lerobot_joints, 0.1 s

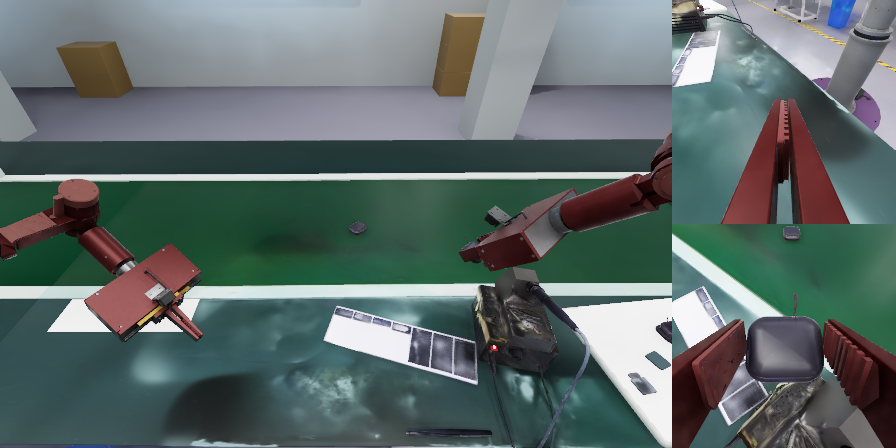R joints 41 44 -10 -95 90 52 11, 694 -255 200, 48 36 -80, 63 -77 3, 49. L joints -17 52 -3 -61 -145 92 101, 573 259 101, -45 -75 -48, -86 52 0, 0. Base. Camera 255 0 612, 78 1 -63, 1 -100 0
{"right_j1.pos": 41.1, "right_j2.pos": 43.5, "right_j3.pos": -9.5, "right_j4.pos": -95.3, "right_j5.pos": 89.9, "right_j6.pos": 52.5, "right_j7.pos": 11.0, "right_grip.pos": 53, "left_j1.pos": -16.6, "left_j2.pos": 52.1, "left_j3.pos": -2.7, "left_j4.pos": -61.4, "left_j5.pos": -144.7, "left_j6.pos": 92.3, "left_j7.pos": 101.2, "left_grip.pos": 0, "forward.pos": 0.0, "left.pos": 0.0, "turn_left.pos": 0.0}

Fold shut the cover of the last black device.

{"right_j1.pos": 42.9, "right_j2.pos": 35.0, "right_j3.pos": -8.6, "right_j4.pos": -95.5, "right_j5.pos": 94.9, "right_j6.pos": 54.1, "right_j7.pos": 4.3, "right_grip.pos": 6, "left_j1.pos": -16.6, "left_j2.pos": 52.1, "left_j3.pos": -2.7, "left_j4.pos": -61.4, "left_j5.pos": -144.7, "left_j6.pos": 92.3, "left_j7.pos": 101.2, "left_grip.pos": 0, "forward.pos": 0.0, "left.pos": 0.0, "turn_left.pos": 0.0}
